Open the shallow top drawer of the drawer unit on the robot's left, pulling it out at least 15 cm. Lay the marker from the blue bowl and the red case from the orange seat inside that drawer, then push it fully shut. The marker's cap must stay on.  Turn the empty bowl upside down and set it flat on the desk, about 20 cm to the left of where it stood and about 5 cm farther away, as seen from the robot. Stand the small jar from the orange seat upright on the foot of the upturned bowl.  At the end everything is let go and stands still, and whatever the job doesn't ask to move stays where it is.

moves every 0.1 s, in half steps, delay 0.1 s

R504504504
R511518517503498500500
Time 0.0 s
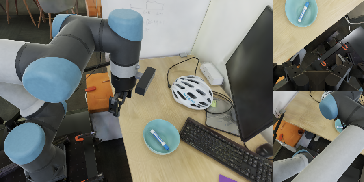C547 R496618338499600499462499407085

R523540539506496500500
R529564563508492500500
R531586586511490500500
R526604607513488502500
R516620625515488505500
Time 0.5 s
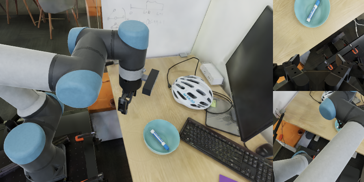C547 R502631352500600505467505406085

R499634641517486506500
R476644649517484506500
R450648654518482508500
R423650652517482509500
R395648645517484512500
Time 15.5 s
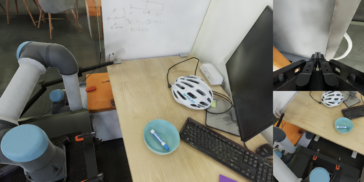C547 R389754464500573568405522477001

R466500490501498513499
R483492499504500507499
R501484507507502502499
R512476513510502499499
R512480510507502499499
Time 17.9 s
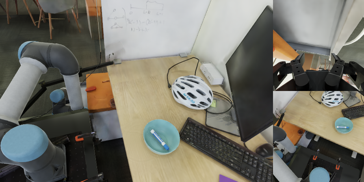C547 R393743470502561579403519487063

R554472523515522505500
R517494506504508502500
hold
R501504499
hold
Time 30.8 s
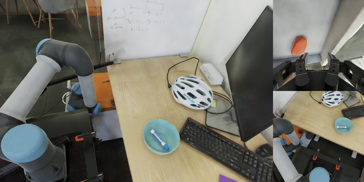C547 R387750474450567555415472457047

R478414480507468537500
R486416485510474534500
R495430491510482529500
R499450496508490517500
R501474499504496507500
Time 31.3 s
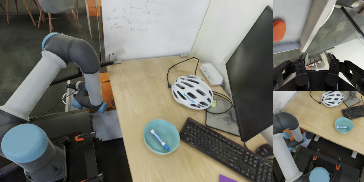C547 R384734471426548547433456440047

R501490501
R501496501
R501496501
R501496501
R500496503
R500496503
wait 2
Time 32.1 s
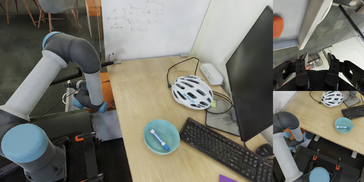C547 R384733471425548546434456439047

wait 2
R504498499
R514494495502500496500
R531488490505498490500
R547482480506496486500
R562478472508494485500
R568474461509492483500
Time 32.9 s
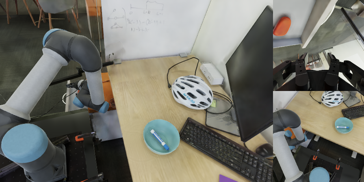C547 R393730467428552546432464436047

R572472451511490479500
R573470440511488479500
R571468430511488479500
R565466423510486482500
R556466417510484482500
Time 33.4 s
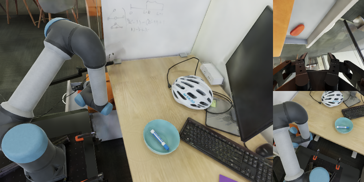C547 R407723454432558545434479428047

R545468414509482483500
R537470413510482485500
R525472419510484488500
R518474426507486490500
R509480437506488492500
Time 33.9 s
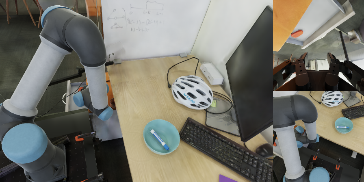C547 R414716436433562541443492419047

R506484451504490496500
R502492470503494497500
R500496486
R499500496
hold
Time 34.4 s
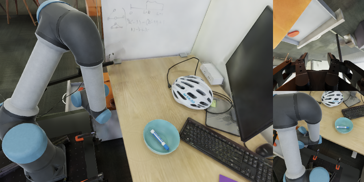C547 R415714430433563539446495416047

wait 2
R506496497
R523480498501500499500
R545458496503502497500
R567434492503506494500
R583416483504508493500
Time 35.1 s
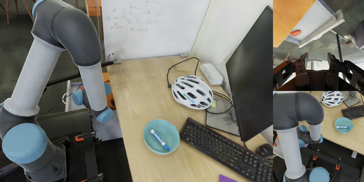C547 R423706429435564541444497417047

R589402472505508490500
R589394460505506490500
R582390450505508490500
R574392441505508490500
R560398435503508492500
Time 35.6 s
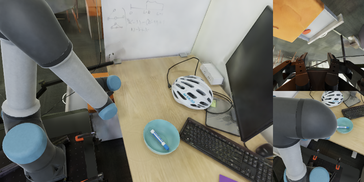C547 R440684420442567547440503420047

R544406433503506492500
R530418439502506493500
R519434447503504494500
R510454458502504496500
R504472472
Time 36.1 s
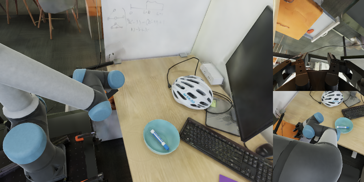C547 R447667407447569550437508423047

R499490487
hold
hold
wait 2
R526500495499502499500
R594498483495506494500
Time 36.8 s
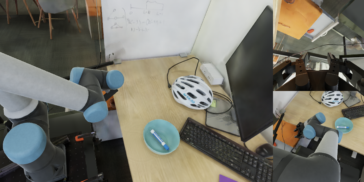C547 R448665406448569551437509423047

R691496455489512491500
R771496412483518488500
R697498427489512491500
R714500389485514490500
R733502341483514491500
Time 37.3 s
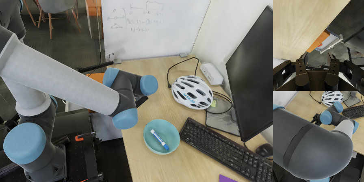C547 R489665392458577548431507428047

R708500356485514492500
R679504334485512495500
R660506319484512498500
R644504337487512498500
R593506368492508500500
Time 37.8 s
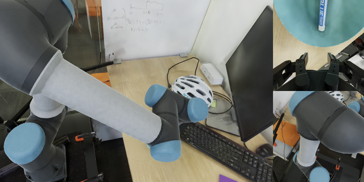C547 R536665350467585542423501436047

R555504413493506498500
R548504425496504498500
R512502481
hold
hold
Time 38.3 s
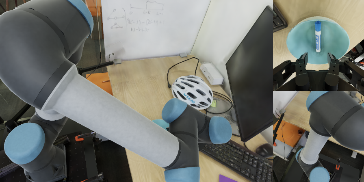C547 R542666340468586541422500438047

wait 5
R499512501500500500491
R496524504500500500491
R494532505500500500493
R493534507
R491534508
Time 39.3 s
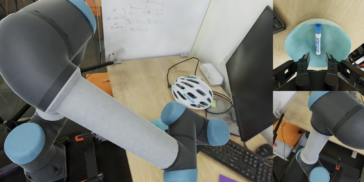C547 R542670341468586541422500438038

R490536510
R491532508
R493532510
R493532510
R491534511
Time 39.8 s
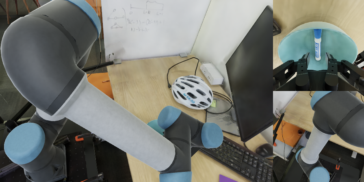C547 R541678342468586541421500438038

R490536510
R490536510
R493528507
R494518508
R494514505
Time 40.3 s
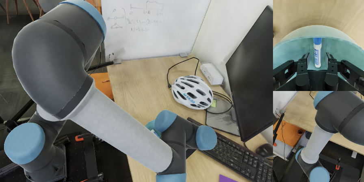C547 R540683343468586541421500438038

R494510505499498501462
R496508504499498501462
R496502504500500500465
R497502503500500500480
R497502503500500500484
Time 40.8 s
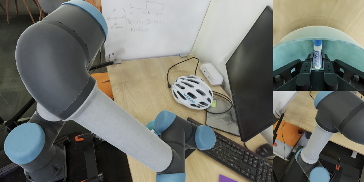C547 R539684343468586540422500438016

R497502503500500500484
R497502503500500500484
R497502500
R497500500
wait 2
R497490500
R499478499
R500466497
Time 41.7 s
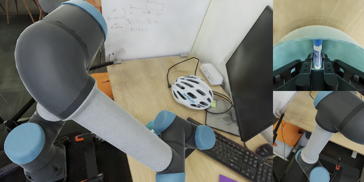C547 R539683344468586540422500438016

R504462496
R504462496
R506470497
R506468497
R507466496
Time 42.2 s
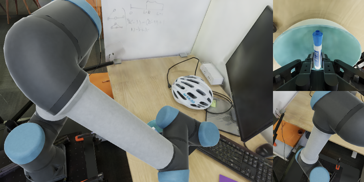C547 R539676343467586540422499437016

R506460495
R506466495
R504466496
R504464496
R504460496
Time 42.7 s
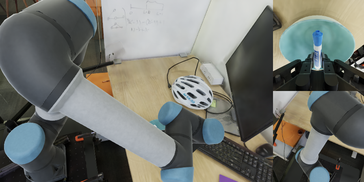C547 R540671343467586540422499437016

R504464496
R504478499
R503488497
R503494497
R501494499
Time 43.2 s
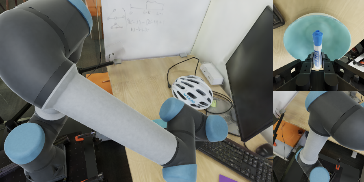C547 R540667342467586540422499438016

R503494500
R503494500
R503496500
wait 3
R492498515
R469494551500504503490
R432490605501510507490
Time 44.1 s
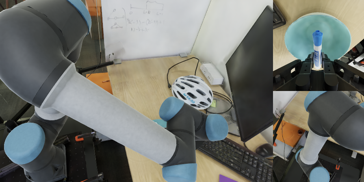C547 R539666345468586540422500438016

R389488654501514510490
R349488684504516513490
R312488691502518517490
R281490684504518521490
R260492665501516524490
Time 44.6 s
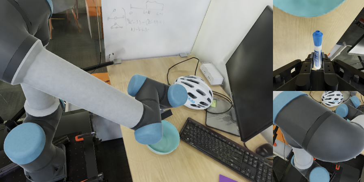C547 R505663383464581546415492449016

R255496634502514526490
R265500600499514525490
R291502567501510524490
R335504543499508520490
R395502522501504513490
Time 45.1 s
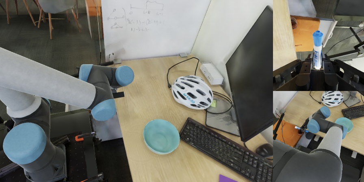C547 R454662406454573551413476457016

R450504508500502506490
R486502500
R496504498
R496504498
R497504500
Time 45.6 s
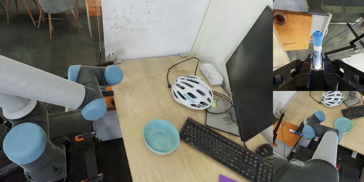C547 R450663406453572551413474457016

R497504500
R497502500
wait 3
R500504503
R500516514500498503490
R498532532501494504490
R493552551503492506490
R487570565505490506490
R475586573505488509490
R462600577507486510490
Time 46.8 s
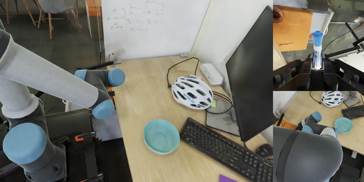C547 R448675417447569549417472451016

R447612575505486511490
R433620569505486511490
R420622558505486511490
R412618544505486511490
R411608531504488510490
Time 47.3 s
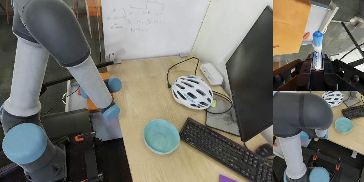C547 R432701431436562546426467441016

R420592520503490509490
R437572512501492507490
R460546504501496504490
R483520502
R497504503
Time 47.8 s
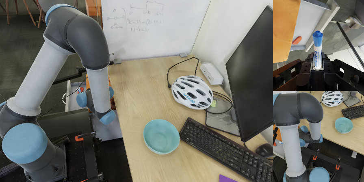C547 R419716434431558543431464437016

hold
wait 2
R500510511499498499490
R490540536496494490490
R474582574493490481490
R452620606494490470490
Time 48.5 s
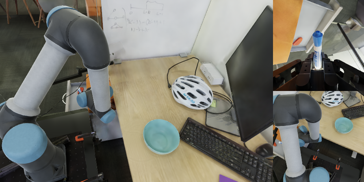C547 R418722439433563540431467436016

R425638625497492467490
R400640624502498468490
R388626611506500475490
R394602583509502480490
R425564551507502487490
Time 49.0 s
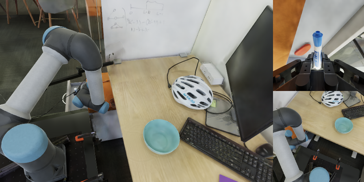C547 R397750465447575539427484433016

R464530520504502496490
R491510505
hold
hold
hold
